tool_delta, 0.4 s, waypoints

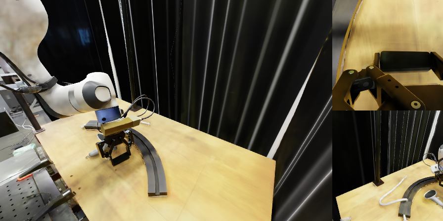R -197 434 380, 18 92 -34, -70 -12 -70, 72. Camera 480, -1 49 87, 100 3 0

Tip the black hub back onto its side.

R500503495496457494460
